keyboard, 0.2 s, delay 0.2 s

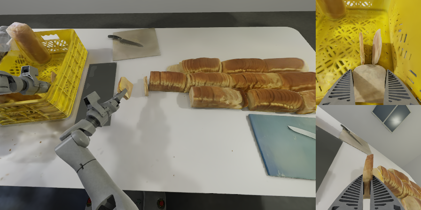R -202 607 452, 35 33 88, 78 -62 -8, 17. L -637 666 523, -8 84 54, 99 0 15, 93. Camera 721, -2 86 51, 100 3 0

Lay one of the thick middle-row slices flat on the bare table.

R> d21 f2 s15 k1 q3 l5 x1 L> r28 s4 i2 e1 z2
